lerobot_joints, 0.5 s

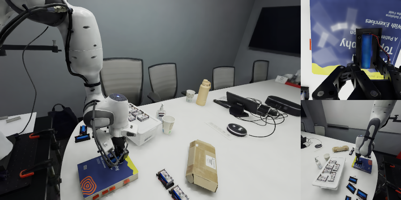R joints -12 42 0 -133 -2 177 -23, 461 -92 60, 0 1 -100, -20 98 1, 43. Camera 293 -611 664, 47 76 -45, 87 -49 8
{"j1.pos": -12.2, "j2.pos": 42.2, "j3.pos": -0.2, "j4.pos": -133.3, "j5.pos": -1.8, "j6.pos": 176.6, "j7.pos": -23.0, "grip.pos": 49}

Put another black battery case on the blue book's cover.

{"j1.pos": -11.9, "j2.pos": 41.3, "j3.pos": -0.4, "j4.pos": -133.7, "j5.pos": -1.8, "j6.pos": 175.6, "j7.pos": -22.9, "grip.pos": 68}
